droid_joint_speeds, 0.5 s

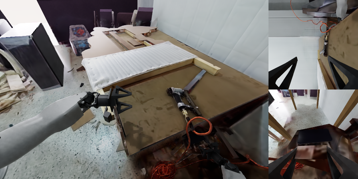R joints 11 -13 -29 64 4 7 41, 434 -521 -375, 84 17 -52, 20 -98 1, 76. L joints 34 63 -50 -113 -28 -48 -4, 470 79 165, -1 -100 1, 0 -1 -100, 89. Torso joints -271. Base. Camera 156 58 545, 72 0 -70, 0 -100 0

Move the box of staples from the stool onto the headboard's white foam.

[0.30, 0.20, -0.22, 0.60, -0.46, 0.15, 0.33, 0.33, 0.00, 0.00, 0.00, 0.00, 0.00, 0.00, 0.00, 0.00, 0.000, 0.000, 0.000, 0.000]
